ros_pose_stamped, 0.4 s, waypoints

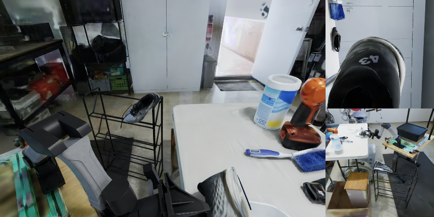R 246 -537 66, 80 -54 25, -21 13 97, 55. Camera 70 -602 448, 57 63 -53, 73 -68 -2
pose: {position: {x: 0.2465, y: -0.5365, z: 0.0660}, orientation: {x: 0.543, y: 0.285, z: 0.373, w: 0.696}}
gripper: {position: 0.0546}

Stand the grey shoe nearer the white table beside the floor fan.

pose: {position: {x: 0.2558, y: -0.5550, z: 0.0784}, orientation: {x: 0.529, y: 0.278, z: 0.363, w: 0.715}}
gripper: {position: 0.0553}
